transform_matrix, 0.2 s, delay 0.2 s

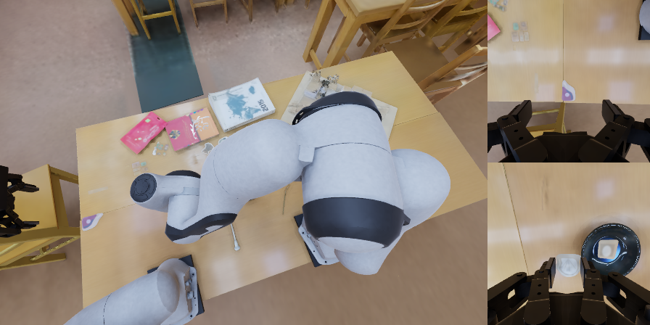R 247 189 82, -1 0 -100, -99 15 1, 30. L 317 497 340, 0 -1 -100, -100 1 0, 85. Camera 89 -1 862, 30 -11 -95, -33 -95 1
right matrix: -0.150 -0.989 -0.008 0.247 -0.989 0.150 -0.001 0.189 0.003 0.008 -1.000 0.082; gripper: 0.030
left matrix: -0.009 -1.000 0.000 0.317 -1.000 0.009 -0.008 0.497 0.008 0.000 -1.000 0.340; gripper: 0.085

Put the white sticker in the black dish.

right matrix: -0.073 -0.997 -0.005 0.181 -0.997 0.073 0.001 0.195 -0.001 0.005 -1.000 0.063; gripper: 0.016
left matrix: -0.009 -1.000 0.000 0.317 -1.000 0.009 -0.007 0.497 0.007 0.000 -1.000 0.340
